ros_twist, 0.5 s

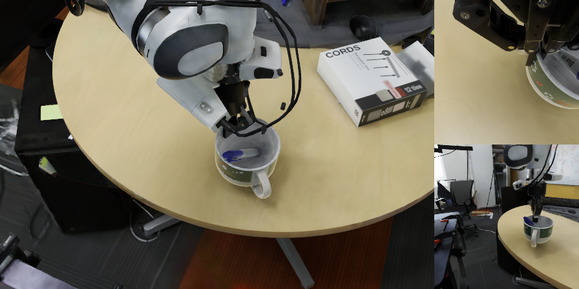R 562 -145 92, 2 0 -100, -40 -91 0, 6. Camera 31 -356 814, 55 24 -80, 40 -92 0

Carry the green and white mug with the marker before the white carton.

twist: {linear: {x: 0.023, y: -0.067, z: -0.020}, angular: {x: -0.01, y: 0.01, z: -0.49}}
gripper: {position: 0.000}
